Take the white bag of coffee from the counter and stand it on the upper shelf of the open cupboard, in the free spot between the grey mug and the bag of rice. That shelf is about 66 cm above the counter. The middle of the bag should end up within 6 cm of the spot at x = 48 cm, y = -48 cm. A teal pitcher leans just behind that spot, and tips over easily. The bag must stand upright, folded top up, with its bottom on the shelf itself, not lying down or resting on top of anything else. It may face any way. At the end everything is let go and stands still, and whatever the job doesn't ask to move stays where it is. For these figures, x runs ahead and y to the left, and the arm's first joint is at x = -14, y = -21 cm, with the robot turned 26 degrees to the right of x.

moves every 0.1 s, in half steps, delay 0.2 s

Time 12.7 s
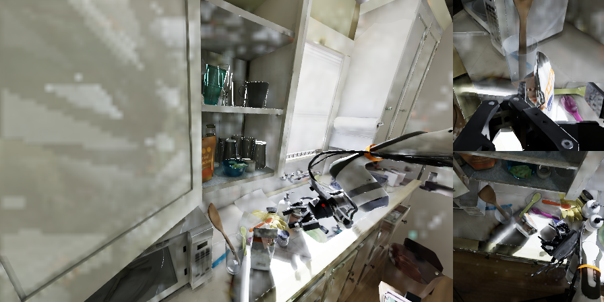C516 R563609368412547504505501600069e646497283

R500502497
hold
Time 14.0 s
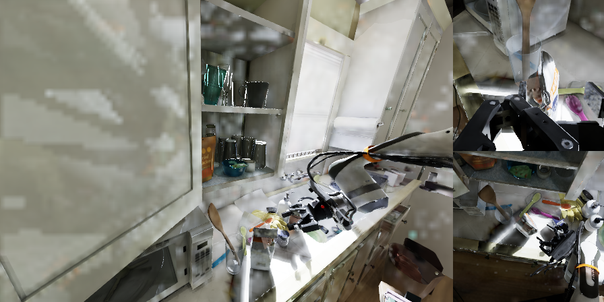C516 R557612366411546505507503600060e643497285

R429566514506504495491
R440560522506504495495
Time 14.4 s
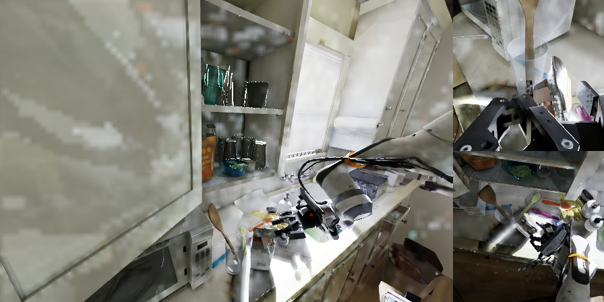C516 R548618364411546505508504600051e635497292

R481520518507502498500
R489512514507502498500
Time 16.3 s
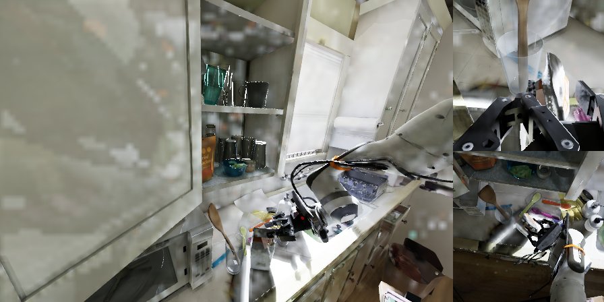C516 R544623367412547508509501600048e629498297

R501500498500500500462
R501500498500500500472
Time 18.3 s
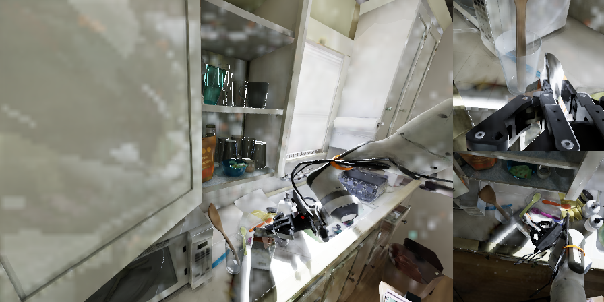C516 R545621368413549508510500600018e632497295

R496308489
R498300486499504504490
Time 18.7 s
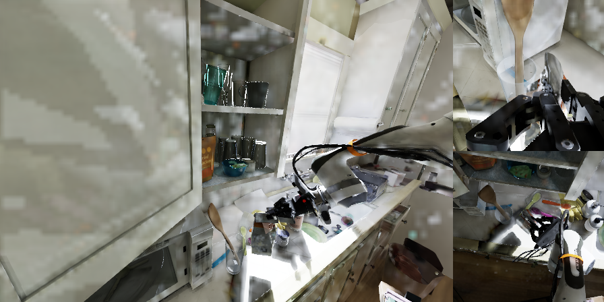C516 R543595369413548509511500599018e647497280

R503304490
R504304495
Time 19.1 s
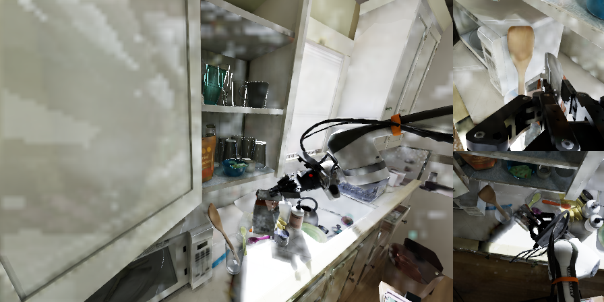C516 R543571368412547511512499599018e657501268

R494310495496506499490
R494312498494508498490
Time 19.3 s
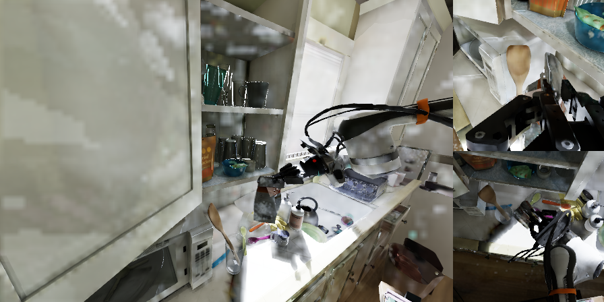C516 R543553368412546513514498599018e660503261

R493314500495510496490
R493316500495512496490
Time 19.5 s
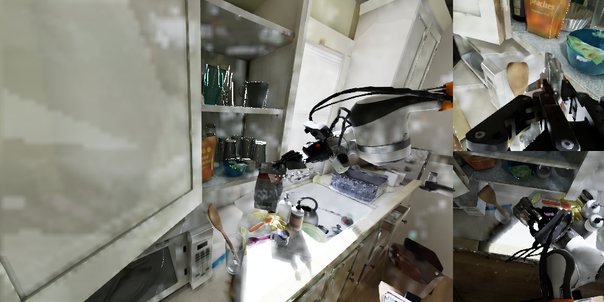C516 R542543368412545514515498599018e660504259

R492316501494514495490
R492318504495516494490
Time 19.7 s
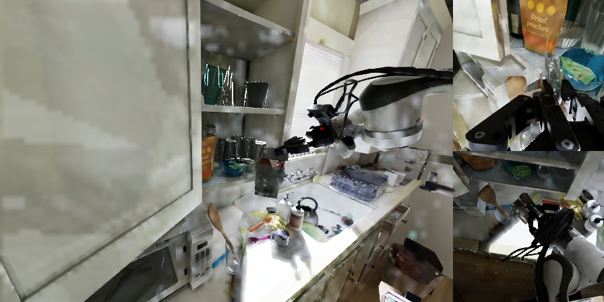C516 R542529368412545517518497598018e660505256

R491318506495518494490
R490320510493518492490
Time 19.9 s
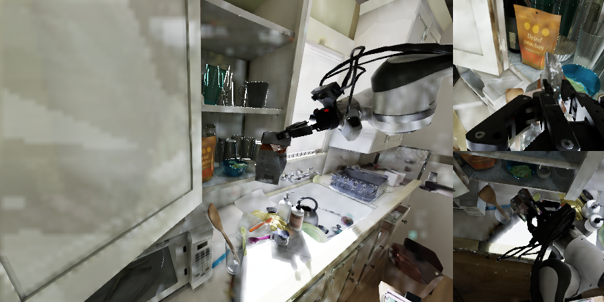C516 R541511368413544522523497597018e658505253

R487322513493518492490
R485324519493518492490
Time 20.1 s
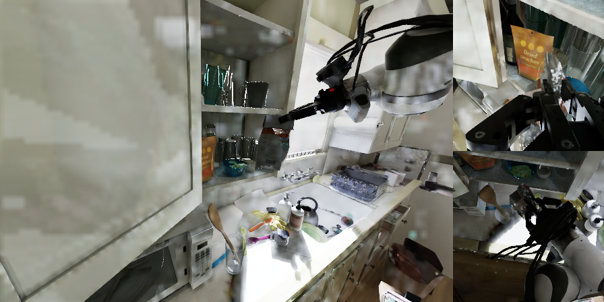C516 R541501367413544524526497597018e656505253

R479330527493518492490
R476334532493518492490
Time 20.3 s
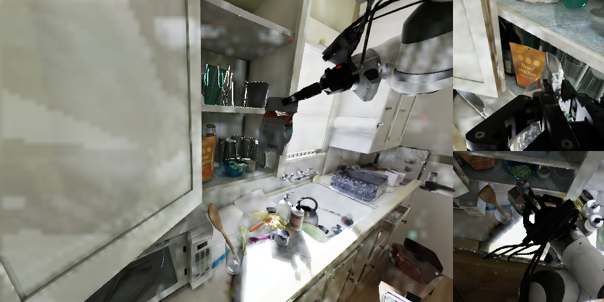C516 R541483366415543529530496595018e653504253

R464348543492516491490
R455360552490514493490
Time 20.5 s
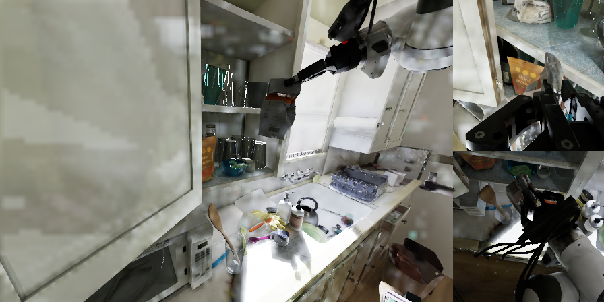C516 R540471366416543532534496594018e649502256

R444386563490512493490
R435408571492510494490
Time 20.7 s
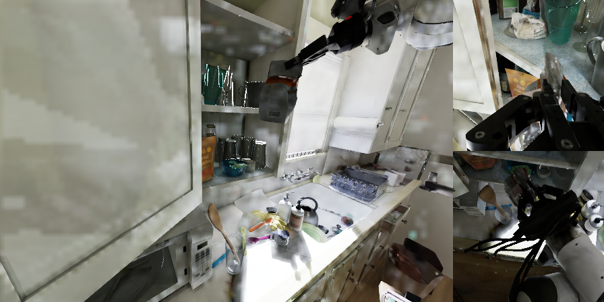C516 R538460367417544534536496593018e645500261

R442438569492508494490
R453460562492506494490
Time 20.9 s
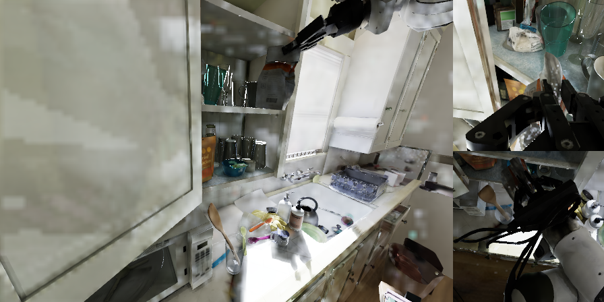C516 R533453369417544535537497593018e640498267

R472480549492506494490
R486490537494506495490
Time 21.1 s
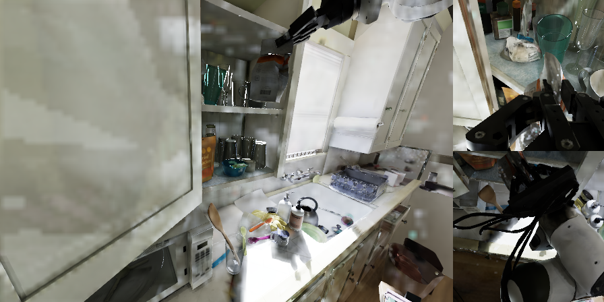C516 R530451372417544535537497593018e638497272

R497498528495506494490
R501502521495506494490
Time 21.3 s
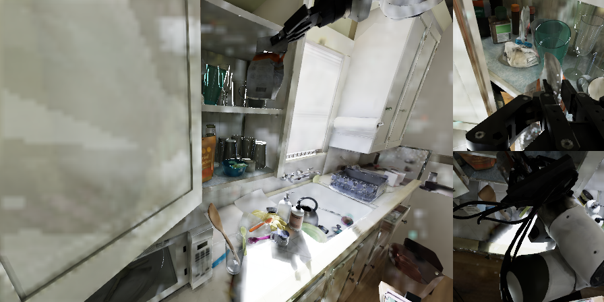C516 R528449374417544534537497593018e636497275

R504506518495506494490
R503508520494506495490
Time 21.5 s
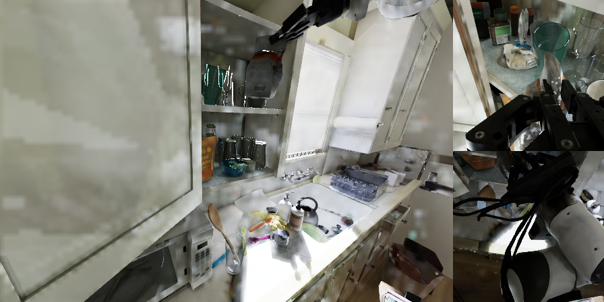C516 R528449374417544535537497593018e636497276

R501506518494506495490
R499504514495504496490
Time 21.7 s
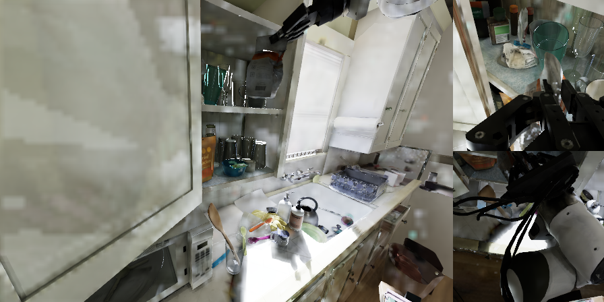C516 R529449375418546535538498592018e635497277

R497502508
hold
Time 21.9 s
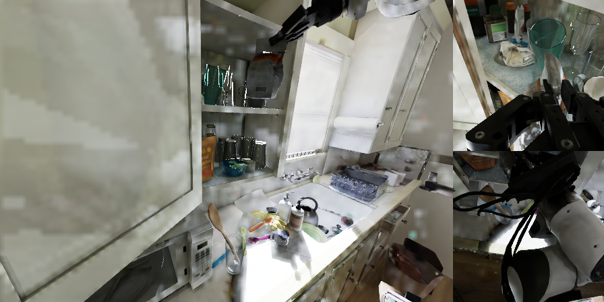C516 R529450376419547535539498592018e634497277

hold
R501500496
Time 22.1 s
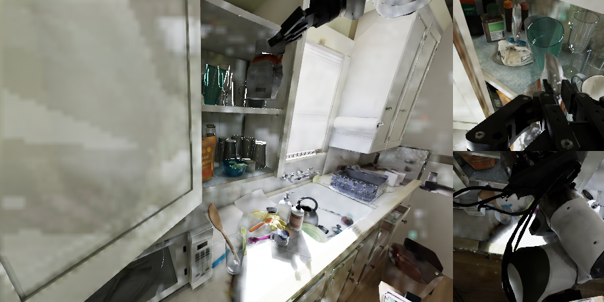C516 R528450377420548535540499592018e634496279

R504500495
R502502497
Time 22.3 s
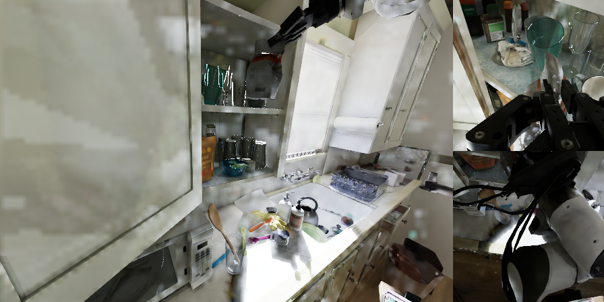C516 R528449377419548535540499592018e634496279

R502502497
R502502497
R502502497
R502502497
R502502497
R501502498
R501504498
R503504500
R502504501
hold
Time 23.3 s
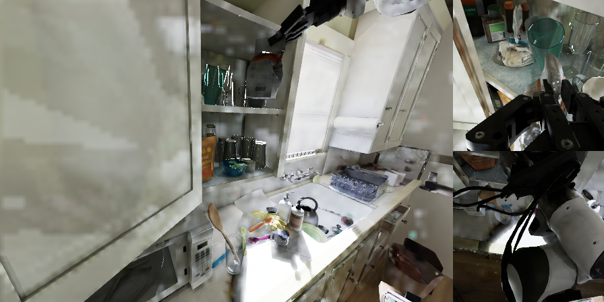C516 R528449376419548535539499592018e634496278

hold
hold
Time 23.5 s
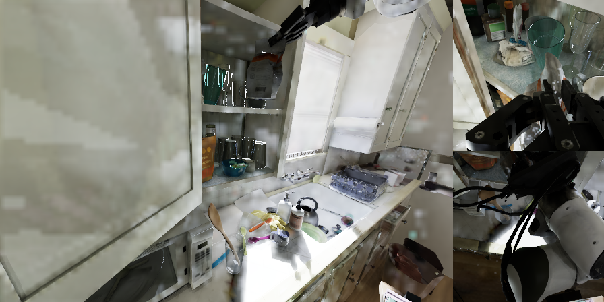C516 R528450376420548535540499592018e634496278

hold
hold
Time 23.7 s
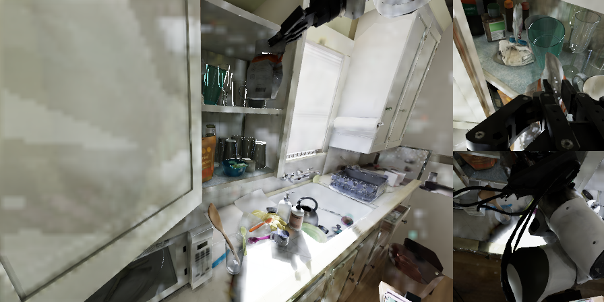C516 R529450376420548535540499592018e634496278

hold
R493500510
R485502516
R463504535
R443504555
R425502568
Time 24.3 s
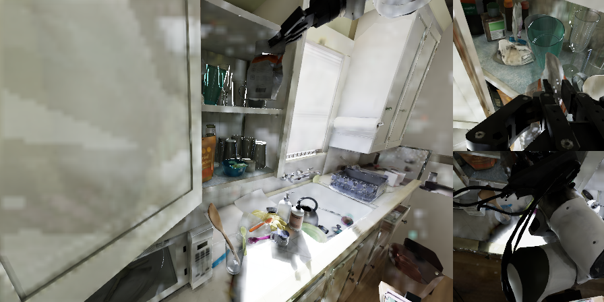C516 R528451377420548535540499592018e633496279

R413498577504498505490
R417496575502498507490
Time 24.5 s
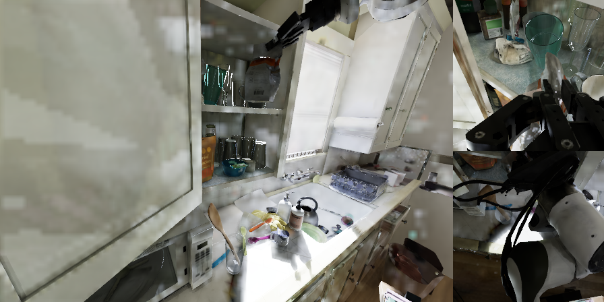C516 R525453381421549536540498592018e632496282

R425494566502498507490
R439494549501500506490
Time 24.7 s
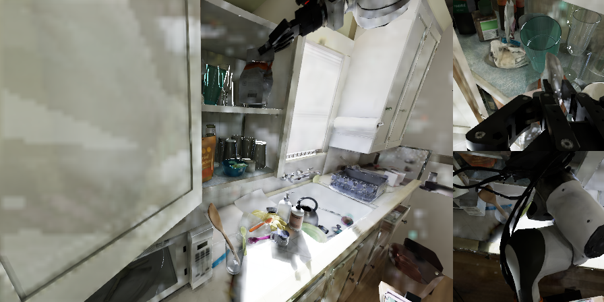C516 R520454386420549536540498592018e629497287

R449494537501500506490
R462496524501500506490
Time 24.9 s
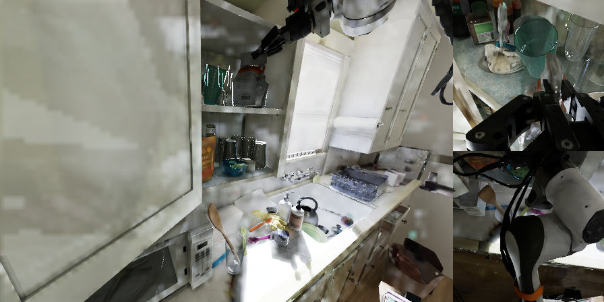C516 R516456390420549536540498592018e626497291

R471498515502500507490
R477496510501500506490
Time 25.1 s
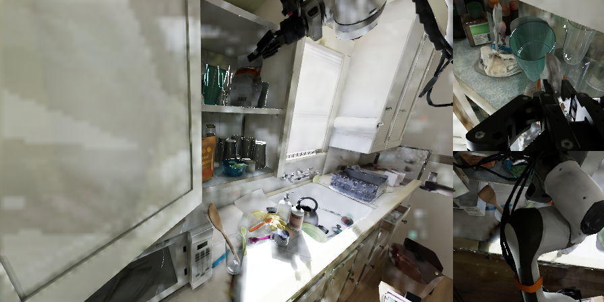C516 R514457392420549536540498592018e625498293

R481498505
R482498504
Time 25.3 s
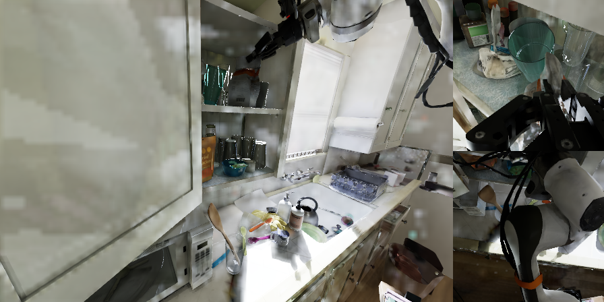C516 R514457393420549536540498592018e625498294

R482498504
R482498504
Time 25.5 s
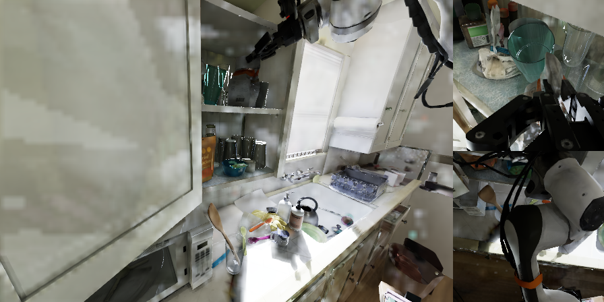C516 R514457393420548536540498592018e625498294

R482498504
R485498503
R489496501
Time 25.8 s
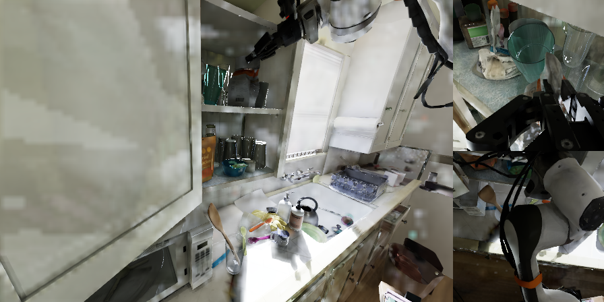C516 R513457393420548536540498592018e625498294

R494496501
R498496499
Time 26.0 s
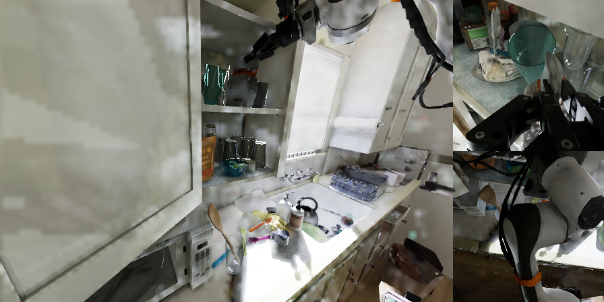C516 R512457393419547536540498592018e624498294

hold
hold
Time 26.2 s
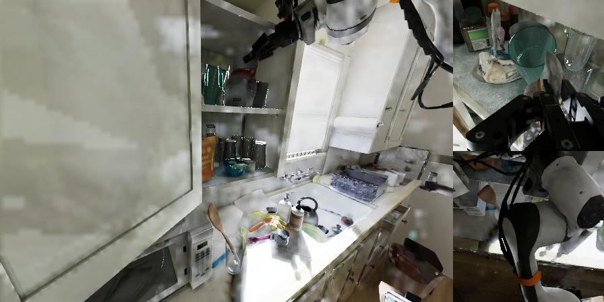C516 R511457393419547536540498592018e624498294

R500496500
hold
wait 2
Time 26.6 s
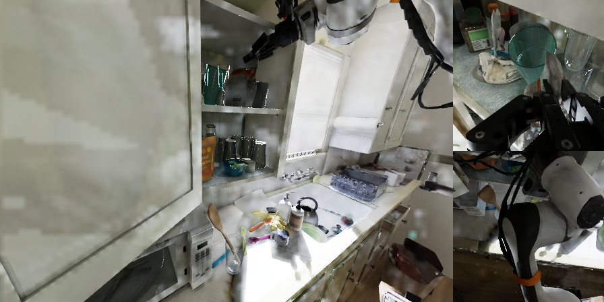C516 R511457393419547536540499592018e624498294

hold
R500500500500500500538
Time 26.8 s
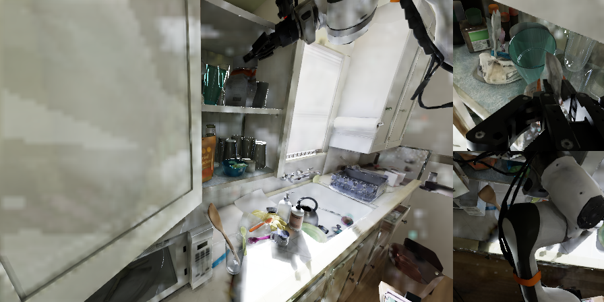C516 R511456393419547536540498592018e624498295

R500502500500500500538
R500502500500500500538
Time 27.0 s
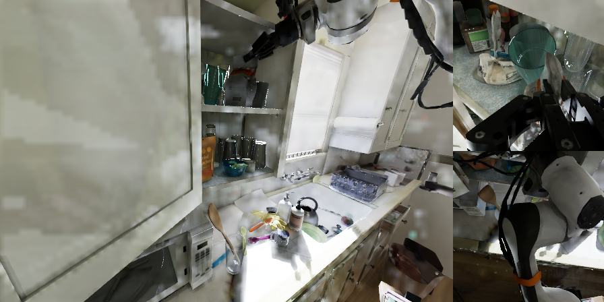C516 R511456393419547536540498592022e624498295

R500504500500500500529
R500506500500500500520
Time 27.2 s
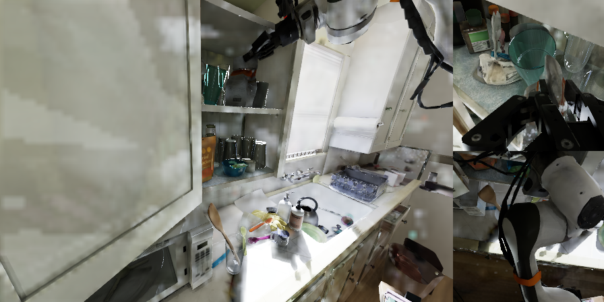C516 R511456393419546536540498592035e624498295

R500508500500500500511
R500508500
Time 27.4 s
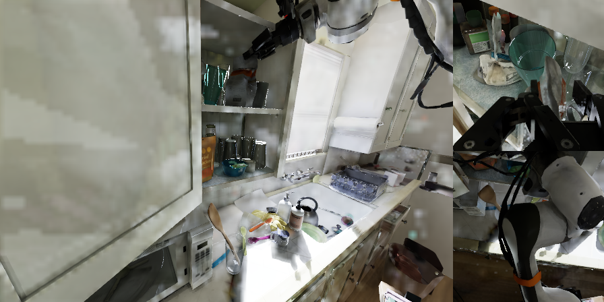C516 R511456393419546536540498592055e624498295

R500508500
R500506500
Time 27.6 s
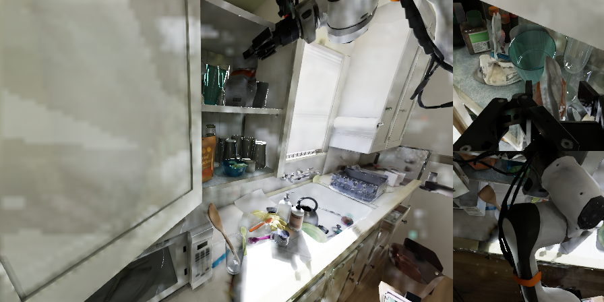C516 R511456393419546536540498592056e624498295

R501504498
hold
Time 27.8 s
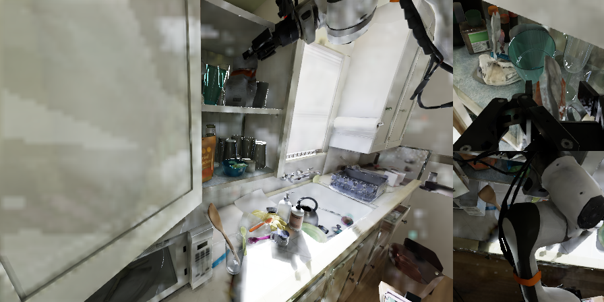C516 R511456394419546536540499592056e624498295

R502500497
R502500497
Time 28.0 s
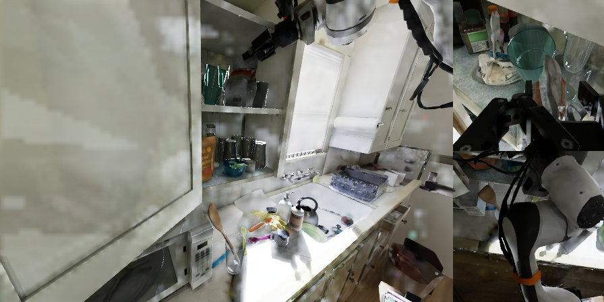C516 R511457394419546536540499592056e624498295

R504500495
R513498490
R524496485
R553494473
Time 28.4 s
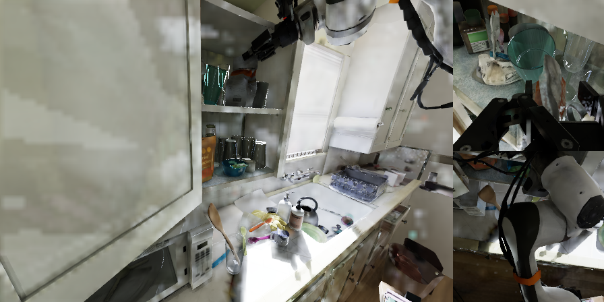C516 R511457393419546536540499592056e624498294

R581492464
R611492451
